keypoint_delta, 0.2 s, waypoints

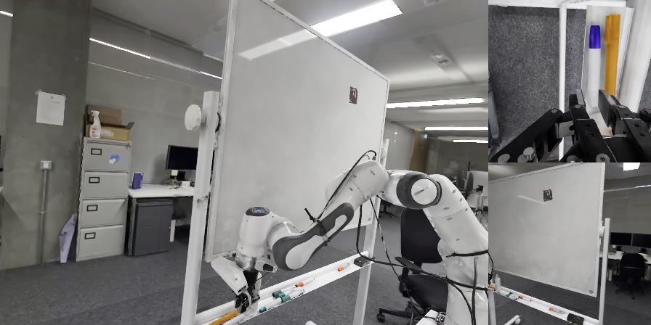R 45 511 792, -6 98 17, -65 -17 74, 21. Camera 577, 1 5 100, 99 -12 0

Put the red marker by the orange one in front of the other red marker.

R506499501498502497494499505
